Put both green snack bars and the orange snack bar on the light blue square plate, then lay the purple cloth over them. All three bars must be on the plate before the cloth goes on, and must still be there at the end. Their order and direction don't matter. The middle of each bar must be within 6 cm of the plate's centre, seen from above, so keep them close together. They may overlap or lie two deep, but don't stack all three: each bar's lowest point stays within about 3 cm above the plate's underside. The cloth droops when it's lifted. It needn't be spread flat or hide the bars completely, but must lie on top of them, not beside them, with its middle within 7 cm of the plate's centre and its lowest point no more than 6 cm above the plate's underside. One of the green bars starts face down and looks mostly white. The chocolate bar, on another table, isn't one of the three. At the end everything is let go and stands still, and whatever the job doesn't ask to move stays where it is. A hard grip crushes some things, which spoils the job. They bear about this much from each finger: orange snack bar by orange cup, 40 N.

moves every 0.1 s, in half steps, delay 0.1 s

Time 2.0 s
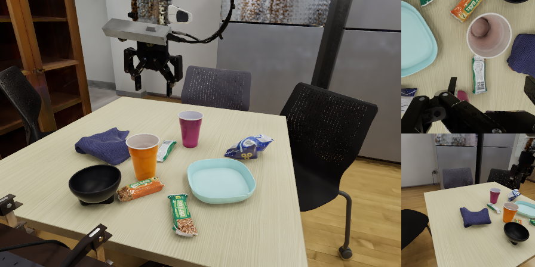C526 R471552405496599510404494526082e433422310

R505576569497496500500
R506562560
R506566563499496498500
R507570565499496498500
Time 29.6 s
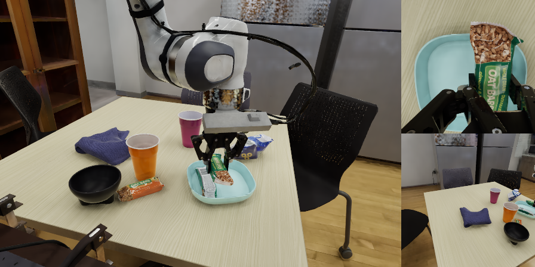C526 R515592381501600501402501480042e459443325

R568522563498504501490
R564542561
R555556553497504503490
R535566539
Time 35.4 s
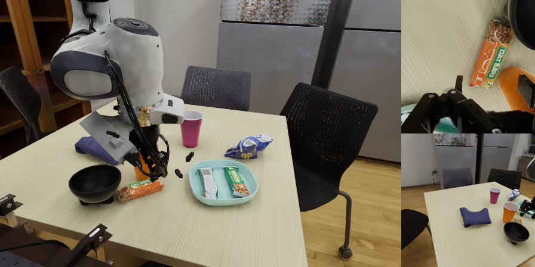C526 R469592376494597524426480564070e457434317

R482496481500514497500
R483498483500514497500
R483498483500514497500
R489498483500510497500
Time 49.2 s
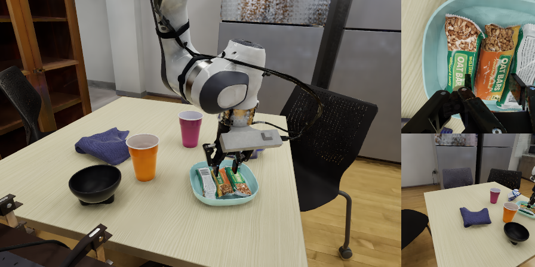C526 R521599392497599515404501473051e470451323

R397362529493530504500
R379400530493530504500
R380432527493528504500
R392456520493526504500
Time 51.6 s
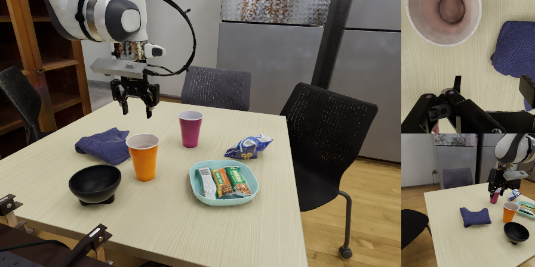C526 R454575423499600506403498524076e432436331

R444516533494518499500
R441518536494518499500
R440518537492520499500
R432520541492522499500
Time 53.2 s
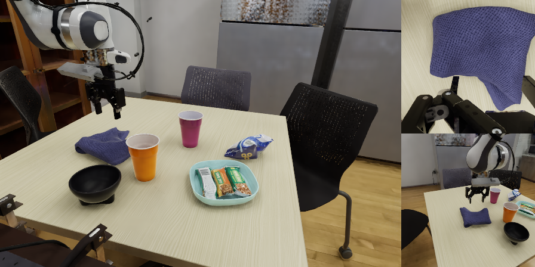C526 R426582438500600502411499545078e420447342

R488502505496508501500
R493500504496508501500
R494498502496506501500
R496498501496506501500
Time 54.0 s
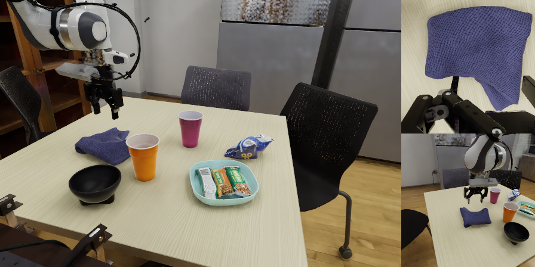C526 R425583439501600501411500547078e419448343

hold
hold
hold
hold
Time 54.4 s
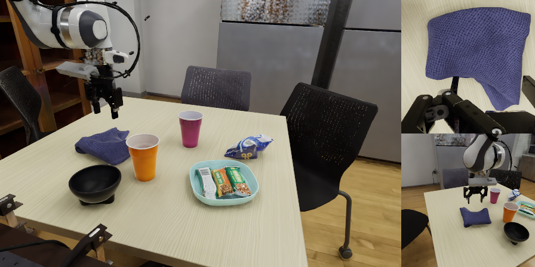C526 R425583439500600500412501548078e419448343

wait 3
R499530498
R497560497
R499560498
R498576504
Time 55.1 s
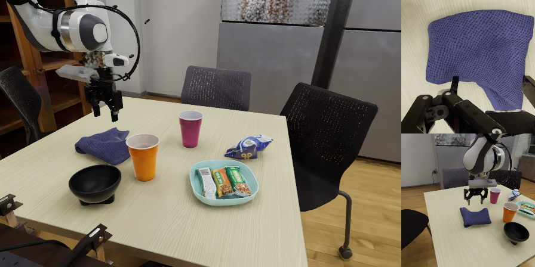C526 R425586437501600498412501548078e419450344

R498584510
R496576511
R496578514
R494578515505500503500
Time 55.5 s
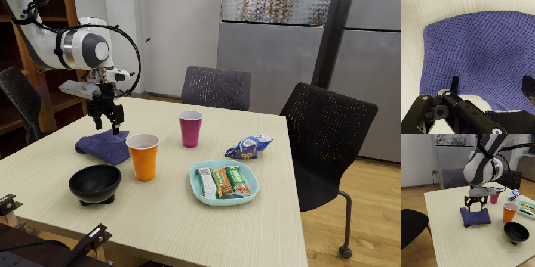C526 R425597436501600497412502548078e419456348

R494568515505500503500
R494560515505500503500
R493546514505500503500
R494542508505500503500
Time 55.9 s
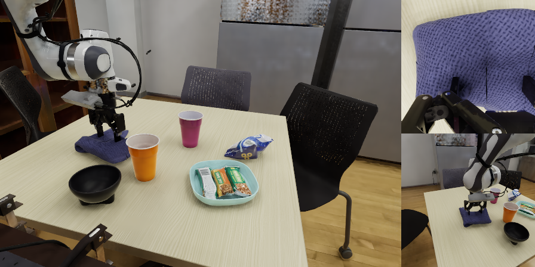C526 R425604437502600497412503548079e418461351

R492538506505500503500
R494538505505500503500
R494536505505500503460
R493536504505500503460
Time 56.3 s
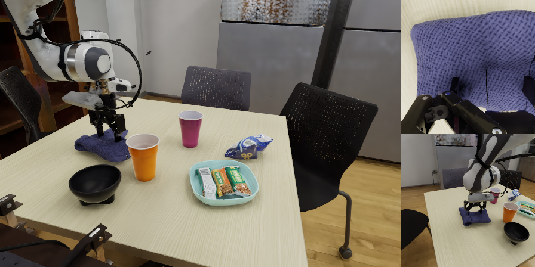C526 R425604438502600498412503548077e418462351

R493536504504500505460
R493542495503500503460
R493550485501500504460e506526511
R496560480500500503460
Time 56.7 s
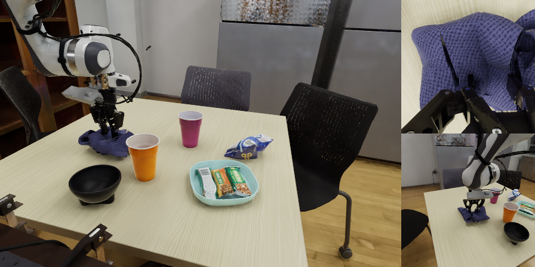C526 R424600441501600500412501548034e418460351

R498564476500500503467e506530513
R500566474500500503477
R501566473500500503488
R504564473498500501491
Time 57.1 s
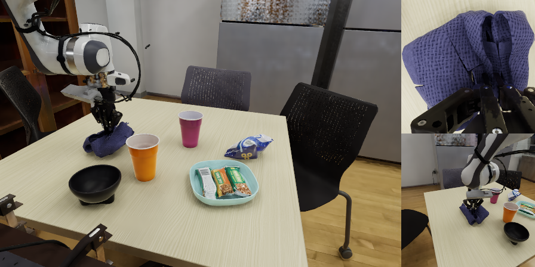C526 R424600442501600501412501548010e418460350

R504564473498500501491
R504564473498500501491
R504564473
R504564473
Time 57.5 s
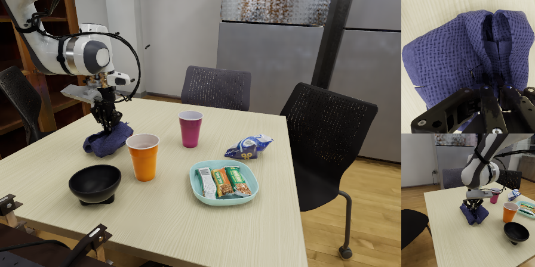C526 R424600442501600501412501548010e418460350

R504564473
R504564473
R504538473
R504512473
R504470473
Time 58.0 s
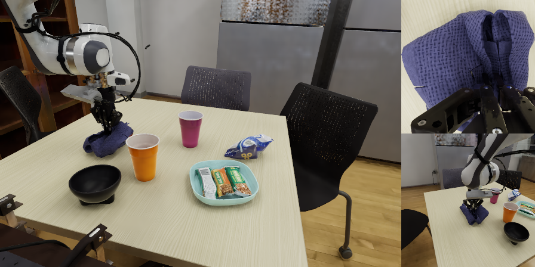C526 R424600442501600501412501548010e418460350

R503430472
R501394473
R500366474
R500366474
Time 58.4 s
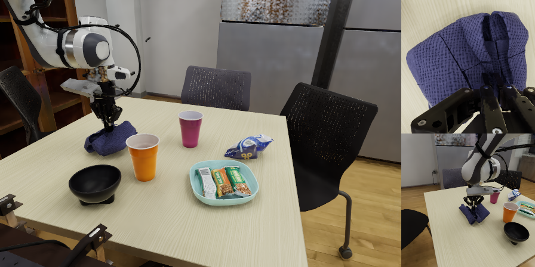C526 R424591442501600500413500548010e418455347

R500378472
R500410469
R503438469
R504462471
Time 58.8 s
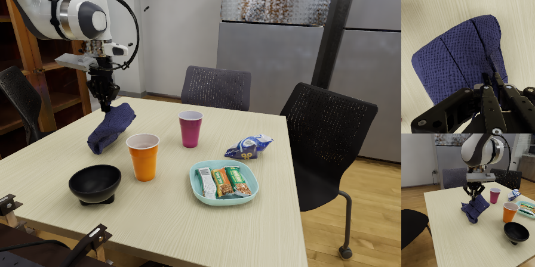C526 R424576442500600500413500549010e418447342

R504478473
R505486478
R503490479
R505490481
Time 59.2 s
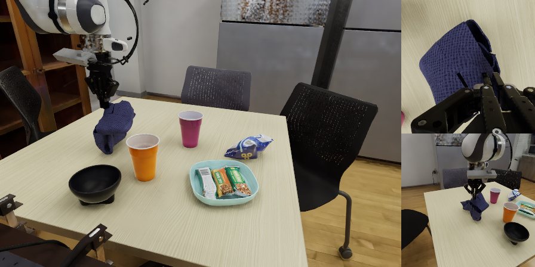C526 R424574441499600500413500549009e418444340

R505488481
R506488482
R504488483
R504490489
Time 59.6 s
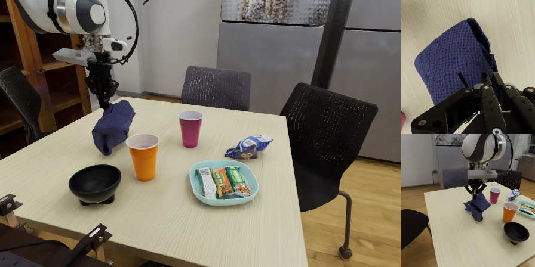C526 R424573439500600500413500549009e419444340

R502494493
hold
hold
R499504506
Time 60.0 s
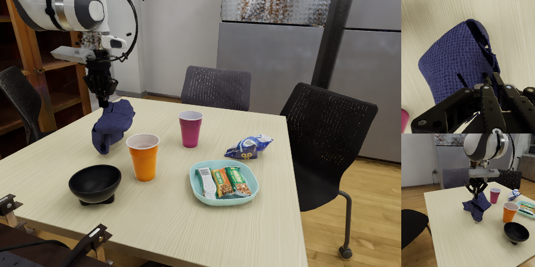C526 R424572437500600499412501548009e419442338

R499504506
R501504507
R501504507
R499504506
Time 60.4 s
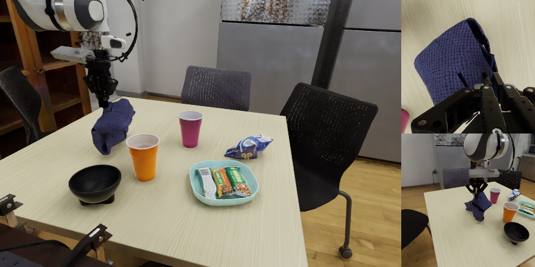C526 R424572438500600500412501548009e419442338

R499504506
R500504503
R500506503
R500506503
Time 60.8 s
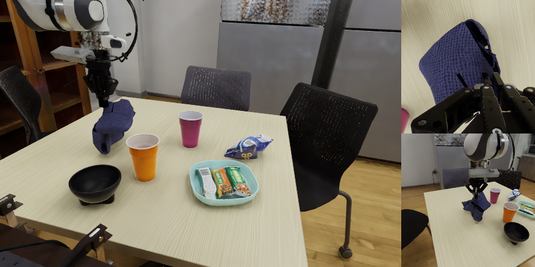C526 R424572438501600500412500548009e419442338

R500504503
hold
hold
hold
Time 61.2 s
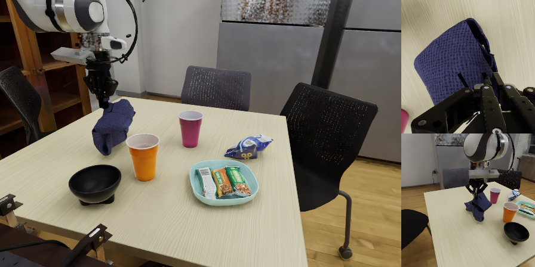C526 R424573438501600500412501548009e419442339

hold
hold
hold
hold
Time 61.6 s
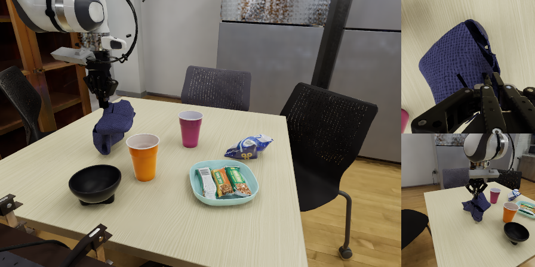C526 R424572438501600500412501548009e419442339

hold
hold
hold
hold
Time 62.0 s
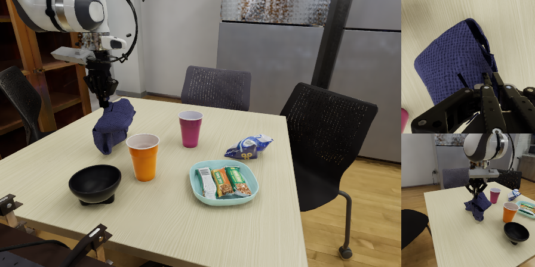C526 R424572438501600500412500548009e419442339

hold
hold
hold
hold
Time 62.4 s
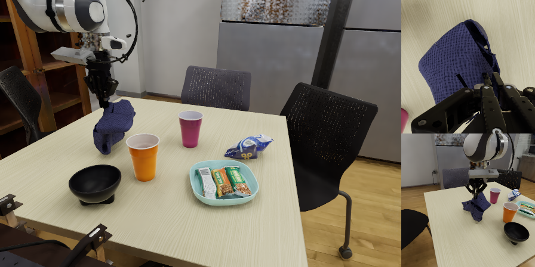C526 R424573438501600500412500548009e419442339

hold
hold
hold
hold
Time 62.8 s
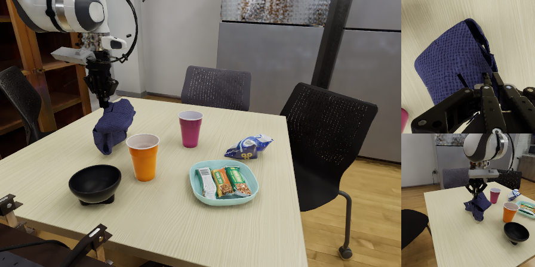C526 R424573438501600500412500548009e419443339

hold
hold
hold
hold
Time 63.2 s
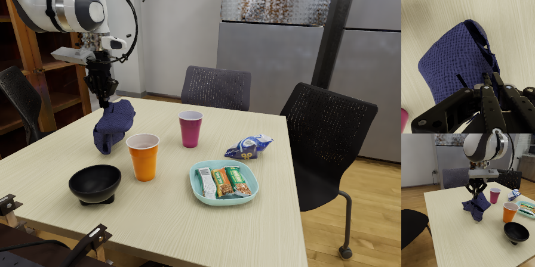C526 R424573438501600500412500548009e419443339

hold
hold
hold
hold
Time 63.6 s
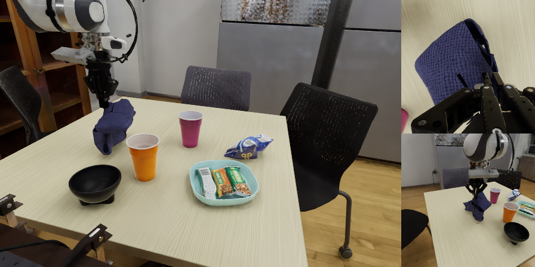C526 R424572438501600500412501548009e419443339

hold
hold
hold
hold
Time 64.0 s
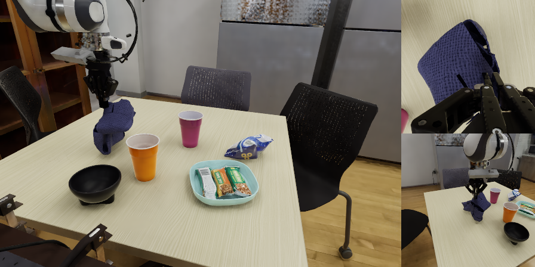C526 R424572438501600500412501548009e419443339

hold
hold
hold
hold
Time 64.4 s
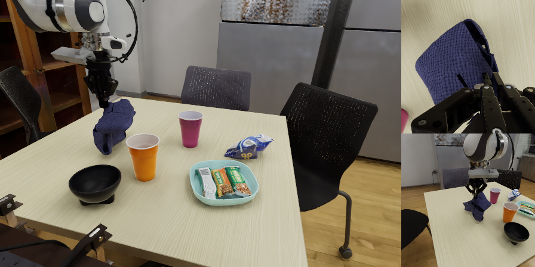C526 R424572438501600500412501548009e419442339

hold
hold
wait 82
R517474496498498501492
R533448493498496501492
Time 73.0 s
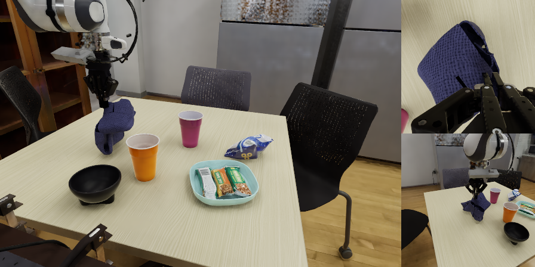C526 R424572438500600500412501548009e419442338

R559410490500488500492
R577384486501480502492
R590370480502474499492
R598368474502472499492
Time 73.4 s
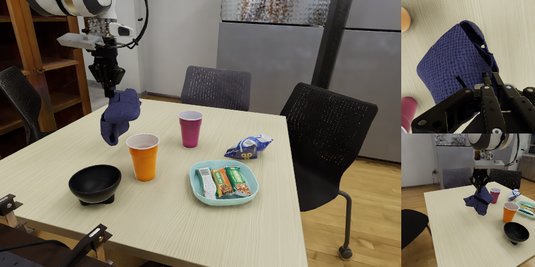C526 R432561438499600500410500544009e422438334

R607384463500470497492
R615402454500470497492
R612436451500472497492
R604464450500474497492
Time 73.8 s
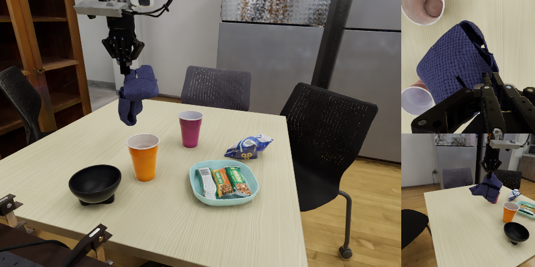C526 R450541433499600500405499532009e427430325

R595482452499476498492
R567496465499482498492
R566500466500482497492
R570502465500482497492
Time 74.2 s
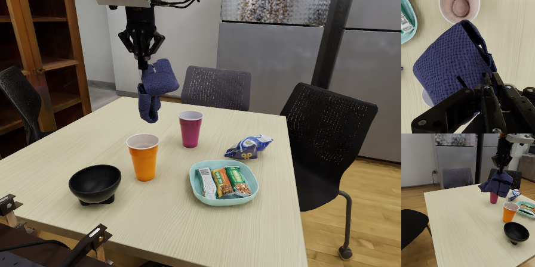C526 R461538427499600500403499524009e431427320

R580502459500480497492
R570500468500484497492
R573500466502484496492
R574502464502482496492
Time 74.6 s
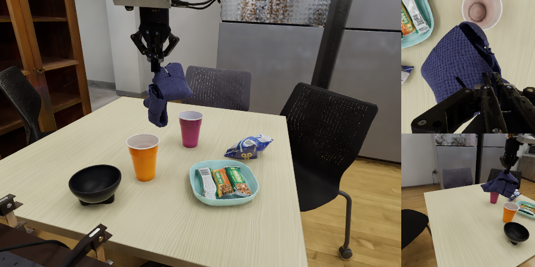C526 R471538422499600499402499518009e433427319

R582504461503480497492
R570502468503484497492
R570512465503484497492
R569520464503482497492
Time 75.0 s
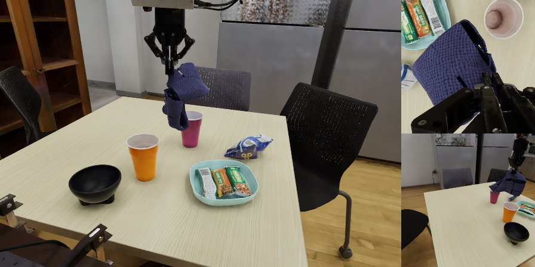C526 R483539415498600498401499510009e436426317

R574528457505480496492
R560524469505484496492
R554536465505484496492
R549544462506484498492
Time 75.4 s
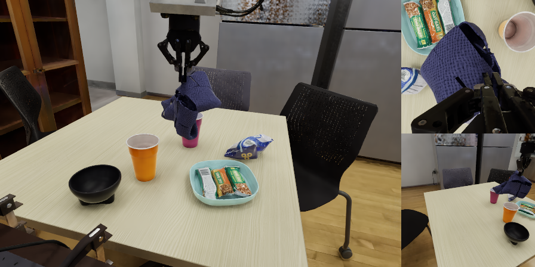C526 R492542408499600497400499503009e438426316

R550556453506482498492
R542548463506484498492
R537554464506484498492
R533562465506484498492
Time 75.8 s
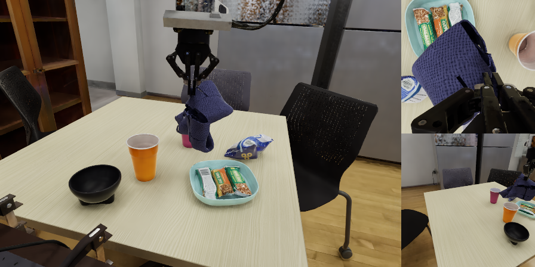C526 R497549400499600497400499496009e440426315

R532572460506482498492
R528562471506486498492
R532568473506490498492
R536574478506494498492
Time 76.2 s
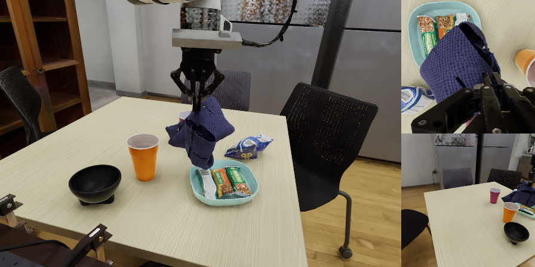C526 R500557394499600497401499490009e442427315

R542584475506494498492
R537572482506496498492
R541576490506496498492
R546580499506498498492
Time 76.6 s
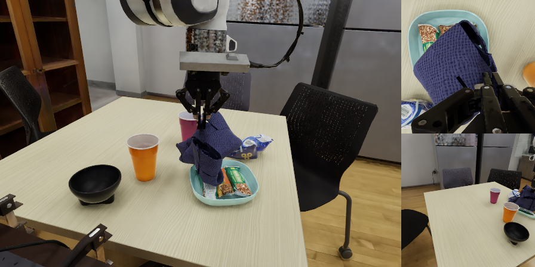C526 R503567388499600497401499488009e445429317

R548588502506498498492
R544574505
R544572515
R543564524506498498492
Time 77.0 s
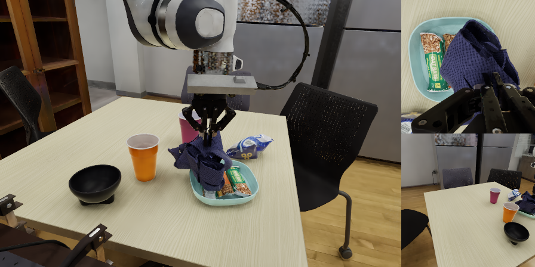C526 R507576385499600497401499488009e449433321

R543564530506498498492
R542570525506498498492
R537574519
R530572517
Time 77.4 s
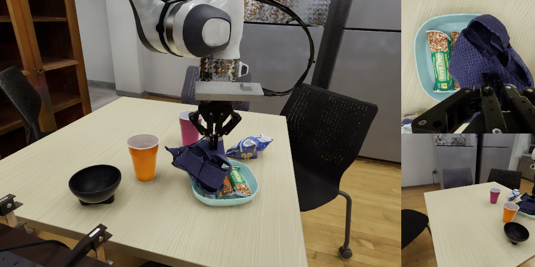C526 R511581386499600498401499488008e452437324

R528556521
R529540525
R529530525506498498492
R529528525506498498492
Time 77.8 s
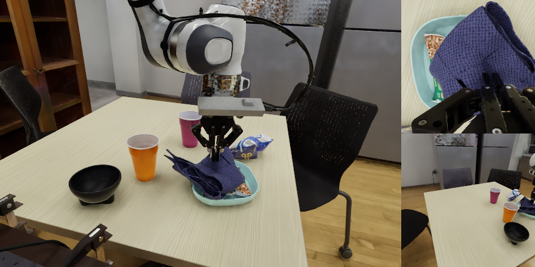C526 R513587386499600497401499488008e455441327

R528530524506498498492
R524526522506498498492
R522522521506498498492
R519518520506498498540
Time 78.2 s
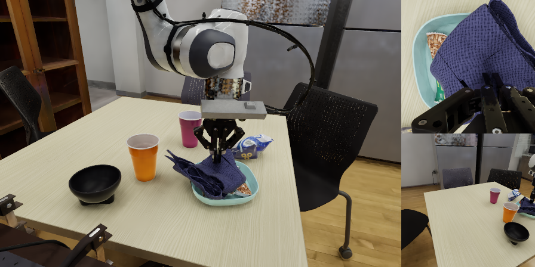C526 R514589387499600497401499488008e456443328

R518516519506498498540
R517514517506498498540
R517514517506498498540
R514514514504498499533
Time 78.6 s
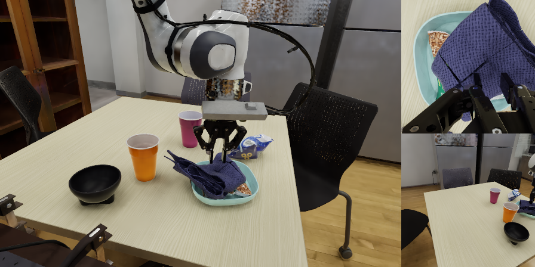C526 R515590388499600499401499488040e456444329

R510510509502498499524
R505506506502500499514
R503502503
hold
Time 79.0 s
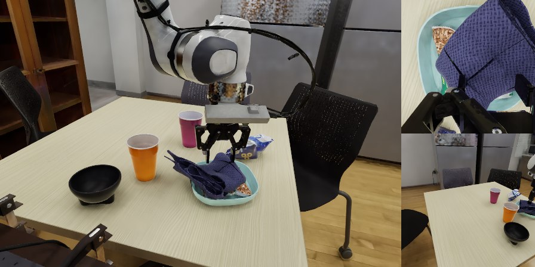C526 R516591389500600500401500487064e457446330

R499496498
R499496498
R497496497
R497496497
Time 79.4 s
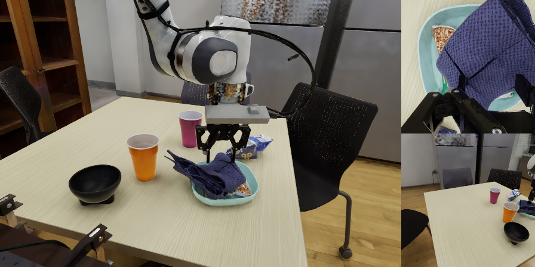C526 R517591390500600500401500487064e457446330

R497496497
R497496497
R497496497
R497496497
R497496497
R497496497
R497496497
R497498497
R497498497
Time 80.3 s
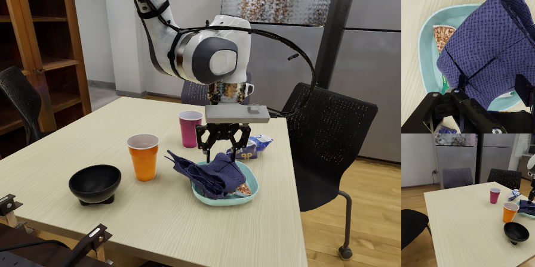C526 R517591390500600500401500487064e457446330

R497500497
R497500497
hold
hold
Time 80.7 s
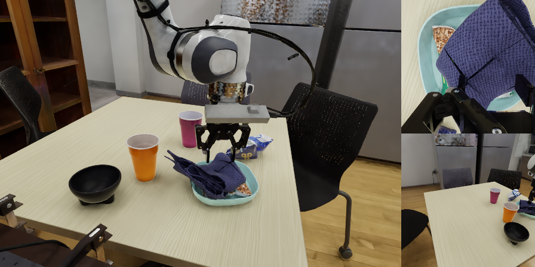C526 R516591390500600500401500487064e457445329

R500468500
R500436500
R499404498498500501507
R496384495497500500507
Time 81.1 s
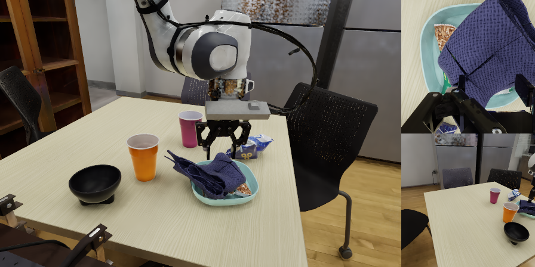C526 R517587390500600501401500488064e456443328

R497388490497498500516
R497400487494498499510
R497428484494498499517
R500452484493500498509
